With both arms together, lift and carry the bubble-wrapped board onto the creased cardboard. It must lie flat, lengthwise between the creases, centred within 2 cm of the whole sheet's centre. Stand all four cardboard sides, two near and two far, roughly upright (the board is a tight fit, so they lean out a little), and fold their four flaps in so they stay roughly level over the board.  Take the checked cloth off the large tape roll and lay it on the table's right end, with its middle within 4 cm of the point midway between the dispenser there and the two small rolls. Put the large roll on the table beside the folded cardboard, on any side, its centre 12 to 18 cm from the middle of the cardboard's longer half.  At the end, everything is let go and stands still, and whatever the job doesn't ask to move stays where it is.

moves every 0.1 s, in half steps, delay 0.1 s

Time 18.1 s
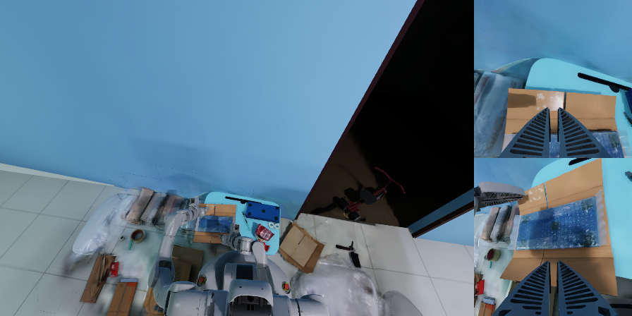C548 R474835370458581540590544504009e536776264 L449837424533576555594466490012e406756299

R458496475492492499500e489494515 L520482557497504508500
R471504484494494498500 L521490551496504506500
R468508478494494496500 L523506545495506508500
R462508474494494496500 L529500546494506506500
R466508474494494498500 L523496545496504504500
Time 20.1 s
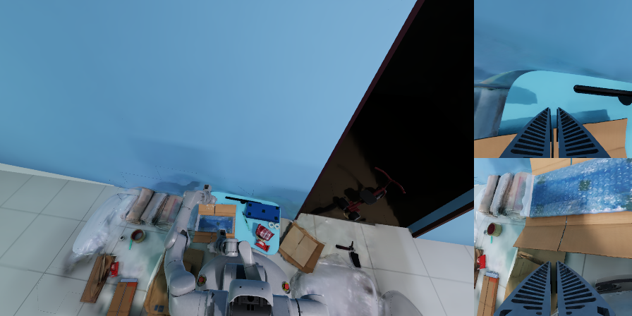C548 R458840356458587526591541509007e527770265 L461841443527586544596477486010e422737333

L498498504
hold
hold
hold
hold
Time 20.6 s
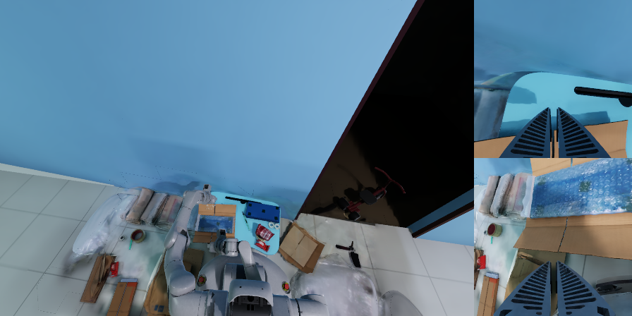C548 R457840357458587526591541509007e527770265 L460840443527585545596477486010e422736333

R500510502 L500504500
R500520502 L500510500
R502536504 L502518502
R500546506e535520518 L504522502
R503536514e532516526 L506524504
R512522525 L504524504
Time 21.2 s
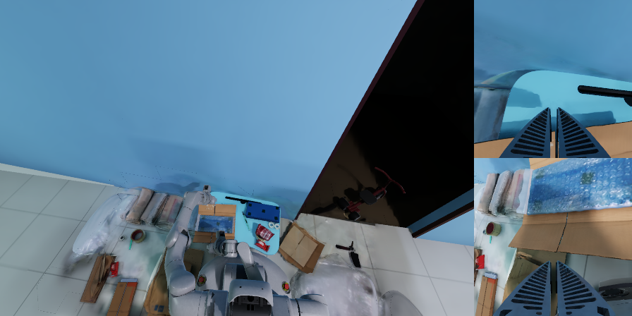C548 R456846357458587526590542509007e531773266 L460844444526585545596478486010e423736334

R506494536 L504524504
R503476544 L506522504
R502462554 L506518504
R500456560e498484566 L506514504
R501466568e509484578 L506508502
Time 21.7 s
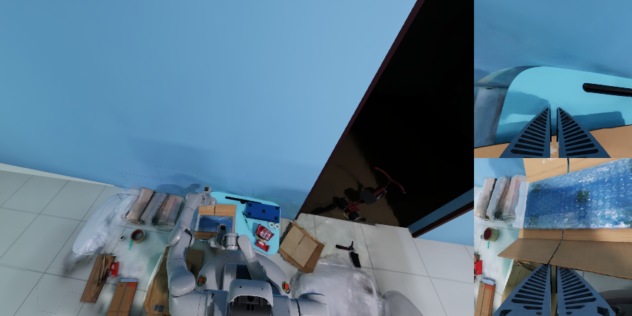C548 R457844367458587526591541508007e532771276 L460850444526585545596478486010e427736336

R509482582 L506502498
R508492558 L506500498
R504502556 L502502494
R500516564e521478569 L501504490
R507512552e522486555 L501504490
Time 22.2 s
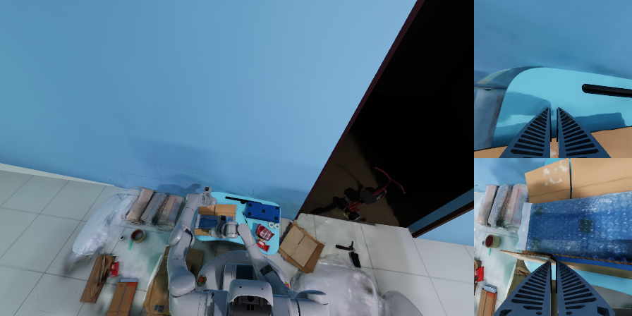C548 R457842381458587526591541509007e534767291 L460850445527585545596478486010e428736336

R513510551 L501504488
R507512552 L501504488
R506512556 L501504488
R505510552 L499504486
R502510536 L501504486
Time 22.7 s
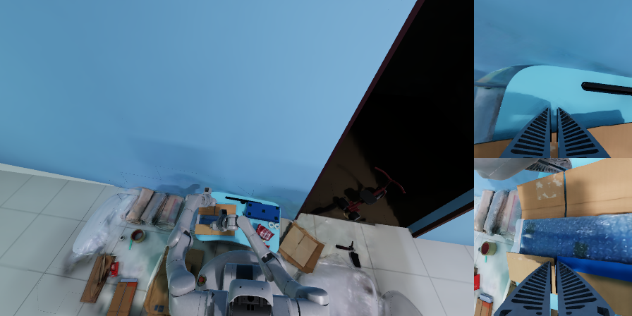C548 R458845392458587526591541509007e536763302 L460850444527585545596478486010e426737334

R502512524e508480532 L501506484
R501508512e511490521 L501504482
R509504511 L499504480
R509504507 L499502478
R506504504 L500500476
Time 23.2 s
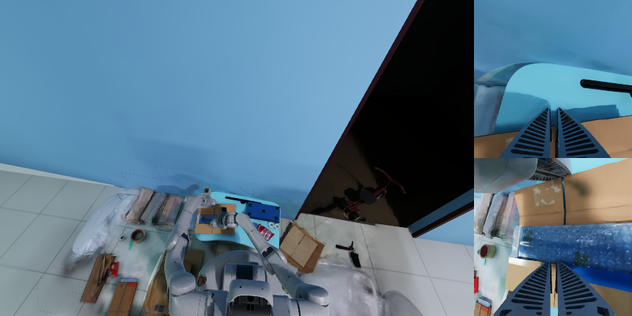C548 R457847397458587526591541509007e538759307 L460849442527585546596477486010e423740331

R506504502 L500498472
R506504502 L500496472
R506502500e513502507 L500492470
R506498498e516504507 L500490468
R507484485 L500488464494502500500
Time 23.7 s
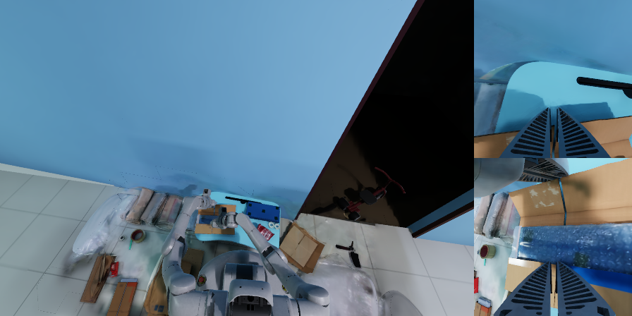C548 R457847397458587526591541509007e538759308 L460846438527585546596477486010e419742327

R506472474 L499486460492502501500
R496480440 L497486454490502501500
R495492422 L499486452488502501500
R493498428 L499490458488502501500e486488497
R491502430496498500492 L501496448486500501500e484488497
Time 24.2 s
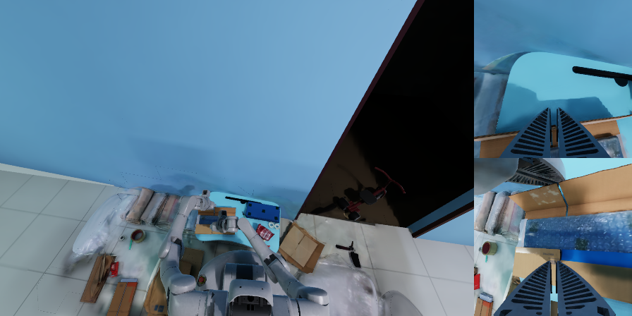C548 R458842388459587527591540509007e541767299 L460841429527588540596476487010e415744323

R491504426498498500492 L492496438484500501500
R492504444 L493514432482500501500
R496508466 L495532430482502501500
R497504486 L502536442486502501500e492496495
R497502490 L501530454490500501500e488488497
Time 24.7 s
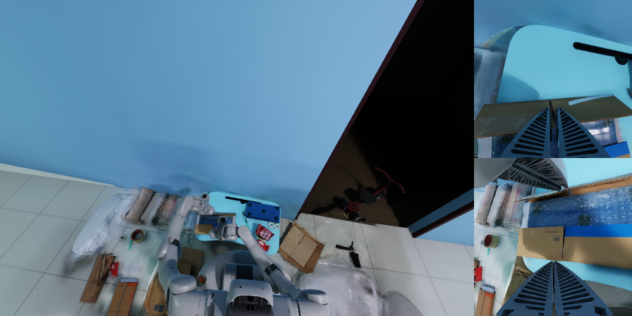C548 R457842377459587527591540509000e542772291 L459844415527592528596475490010e413743322

R497502492 L491516479
R497502492 L491506493498500500500
R498502494e510502503 L501496508
R498500494e510502505 L502484526
R504498504 L505478542e517452543
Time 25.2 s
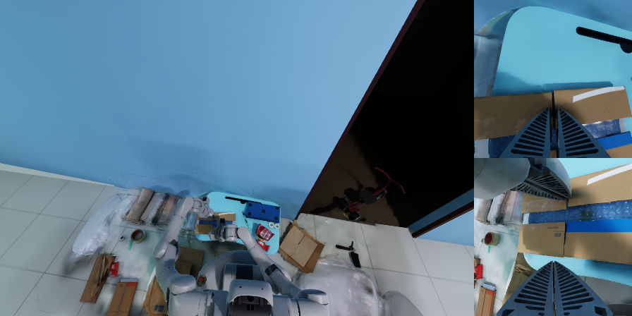C548 R457843376459587526591540509000e543772290 L458847412526593525596475491010e412740323

R500496502 L509482545e521446547
L498474556
L499480548
L508488532
L507490520
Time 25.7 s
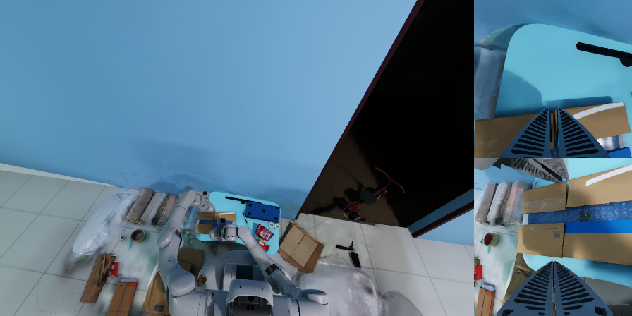C548 R457842376459587526591540509000e543772291 L458844421526593524596475491010e417731332

L507492516
L505496514e511474517
L507494516e511472517
L499486522
L503488518
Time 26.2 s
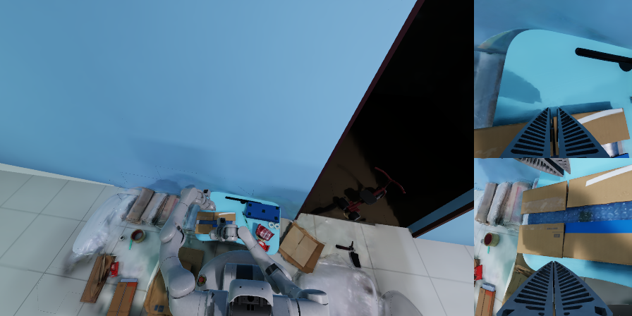C548 R457842376459587526591540509000e543772291 L459843424526593524596475490010e421726336

L505494512
Re511500507 L507496512
Re509500507 L507498508
R504502506 L506498504
L504498500
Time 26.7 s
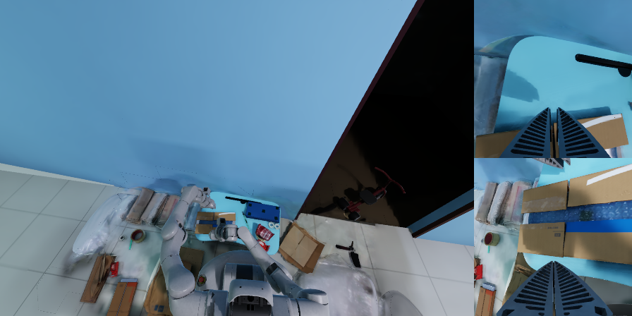C548 R457842376459587526591540509000e544772291 L459842427526593524596475491010e423724338

hold
hold
hold
hold
hold
hold
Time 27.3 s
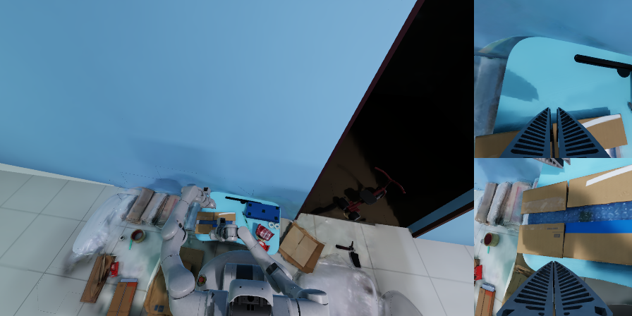C548 R457843376459587526591540509000e545772291 L459842427527593525596475490010e424724339

hold
R502508500 L500510504
R502516498 L500518506500498500500
R504530496500498500500 L501526514
R506536494 L501532516
R507534491 L501528512502498500500
R503528490 L505522508
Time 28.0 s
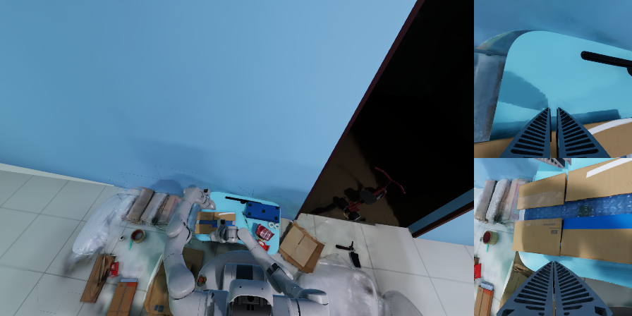C548 R457847375458587526591541510000e546773291 L459848428526593524597475491010e429724341

R501522490 L502516500
R504514494 L500510496e506500504
R504508504 L500504494e492502497
R503506510 L494496496
R501502516 L497500486
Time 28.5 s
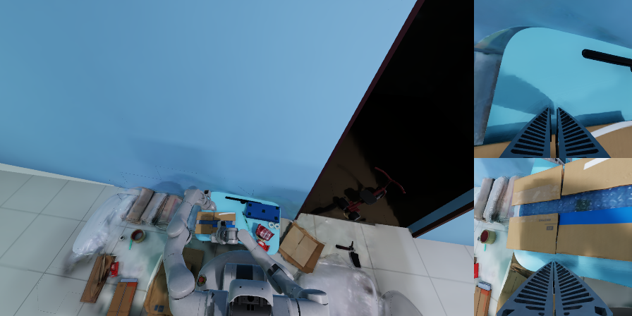C548 R457851375458587525591541510000e546773291 L460851427526593525596475492010e429725341

R499496518 L494506476
R499494518 L494502476
R501494518 L495498478
R501492518 L494494476
R501492518 L494494476
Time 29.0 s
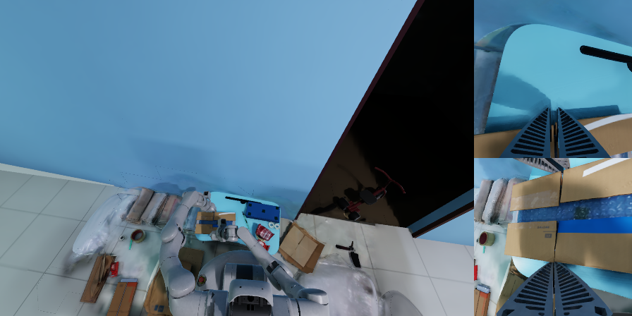C548 R457851378458587525591541510000e546772294 L460850424526593526596475492010e422728337

R499492522 L494494472
R500490526 L494496468
R499492522 L494500472
R499492514 L495502478
R501494510 L497504484
